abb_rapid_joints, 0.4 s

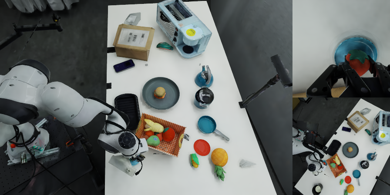R joints -28 31 -12 -125 17 155 -81, 410 -367 28, 0 1 -100, -47 88 0, 43. Camera 364 -575 1122, 26 39 -89, 84 -54 1
MoveAbsJ [-27.8,31.4,-12.4,-124.8,16.9,155.0,-80.8], vmax, fine, tool0;
g_MoveTo 42.7;

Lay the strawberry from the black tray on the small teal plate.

MoveAbsJ [-27.8,31.6,-12.4,-124.7,16.9,155.1,-80.9], vmax, fine, tool0;
g_MoveTo 3.3;
